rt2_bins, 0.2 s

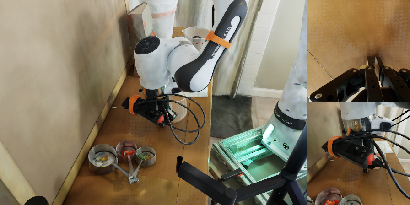R 189 409 17, 9 -18 -98, 88 47 -1, 9. Camera -415 715 680, 70 -32 -64, -41 -91 0

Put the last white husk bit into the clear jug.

0 131 137 128 129 127 131 254
